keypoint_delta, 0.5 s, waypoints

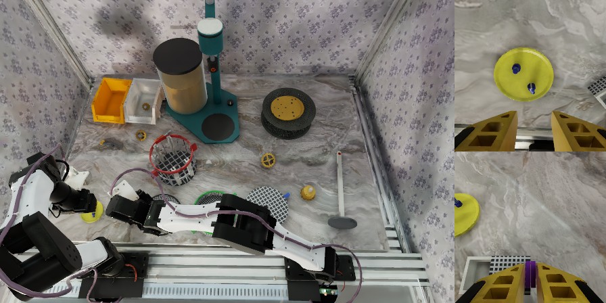R -327 833 279, -55 65 52, 69 0 73, 8. L -454 811 244, 2 100 -1, 100 -2 6, 27. Camera 877, -1 88 48, 100 2 0

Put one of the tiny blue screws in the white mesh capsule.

R500500500505500506495500494 L490522501498500516509501504
